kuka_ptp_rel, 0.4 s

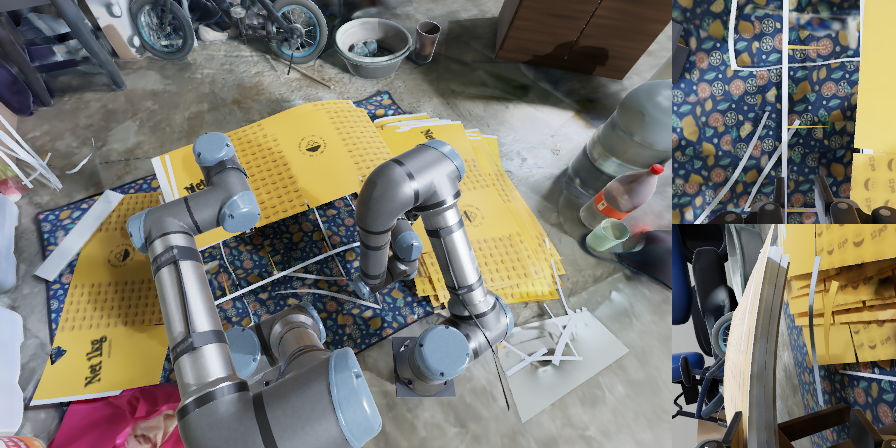R joints -59 -138 -139 78 74 102, 573 -134 214, 92 24 -31, -33 5 -94, 72. L joints -64 -61 -122 -87 90 -90, 314 242 392, 0 0 -100, 91 42 1, 24. Camera -151 12 1208, 50 -1 -86, -1 -100 0

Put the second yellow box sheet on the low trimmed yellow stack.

R: PTP_REL {A1 -0.05, A2 -0.21, A3 0.18, A4 0.49, A5 0.03, A6 -0.13}
R: GRIP(71.8)
L: GRIP(24.0)
